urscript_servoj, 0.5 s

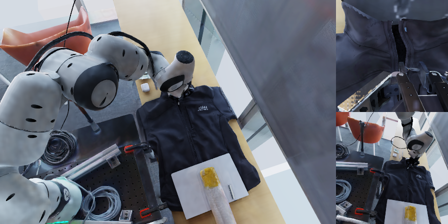R joints 45 59 -15 -89 24 145 107, 573 362 46, 0 2 -100, 100 1 0, 23. Camera 370 -139 1020, 11 41 -90, 96 -26 0
servoj([0.7937, 1.0250, -0.2547, -1.5502, 0.4114, 2.5381, 1.8751])
rq_move(187)

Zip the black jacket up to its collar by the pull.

servoj([0.7971, 1.0671, -0.2672, -1.4835, 0.3799, 2.5048, 1.9219])
rq_move(255)
